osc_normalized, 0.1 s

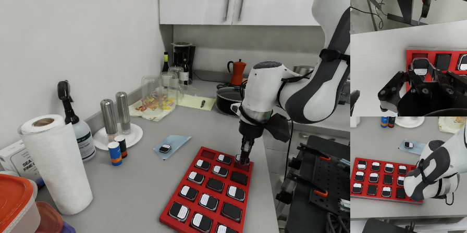R 361 114 52, -1 0 -100, -25 97 0, 40. Camera 248 645 483, 56 -67 -48, -76 -65 2

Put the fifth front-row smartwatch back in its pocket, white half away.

[0.002, 0.000, -0.017, 0.000, 0.000, 0.000, 1.00]
